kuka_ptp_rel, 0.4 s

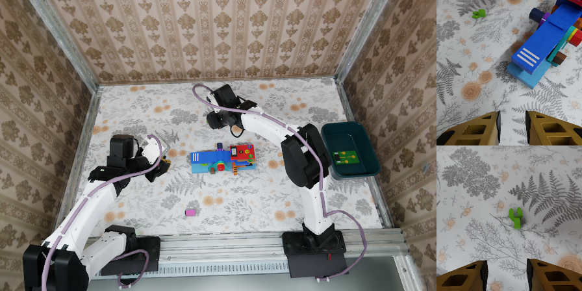R joints 32 120 94 -26 -1 6, 450 3 115, 50 35 -79, 49 -87 -7, 32. L joints -13 58 36 -26 27 28, 261 179 150, 50 -56 -67, -74 -67 0, 21. Camera -138 -9 939, 49 1 -87, -3 -100 -2

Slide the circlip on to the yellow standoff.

R: PTP_REL {A1 -0.54, A2 2.44, A3 -1.39, A4 4.18, A5 -0.38, A6 -2.19}
R: GRIP(32.0)
L: GRIP(19.9)
